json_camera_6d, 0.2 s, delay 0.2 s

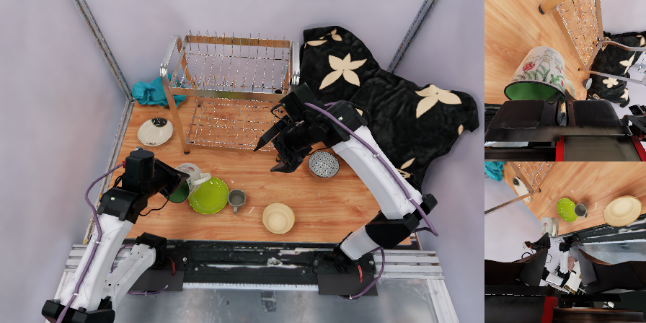R 67 -11 734, -41 21 89, 64 76 11, 66. L -179 45 839, 27 -29 92, 54 -75 -39, 7. Camera 942, -2 -51 -86
{"right": {"position": [0.067, -0.011, 0.734], "rotation": [0.648, -0.617, 0.447, 0.643, 0.758, 0.115], "gripper": 0.066}, "left": {"position": [-0.179, 0.045, 0.839], "rotation": [-0.799, -0.600, 0.052, 0.535, -0.747, -0.393], "gripper": 0.007}}

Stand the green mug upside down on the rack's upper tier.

{"right": {"position": [0.067, -0.011, 0.734], "rotation": [0.648, -0.616, 0.447, 0.643, 0.758, 0.113], "gripper": 0.066}, "left": {"position": [-0.076, 0.003, 0.771], "rotation": [-0.801, -0.487, 0.349, 0.062, -0.646, -0.761], "gripper": 0.000}}
